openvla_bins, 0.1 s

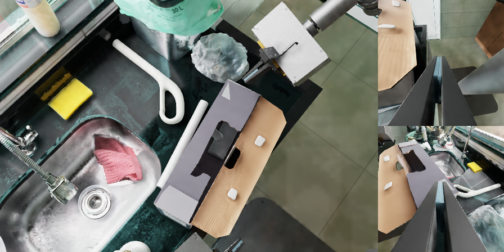R 135 -106 767, -70 59 40, -52 -81 28, 0. L 95 248 713, 61 -33 72, 67 70 -25, 0. Camera 940, 0 -33 -94

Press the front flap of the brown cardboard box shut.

129 125 125 128 128 128 0 127 129 133 128 128 128 0
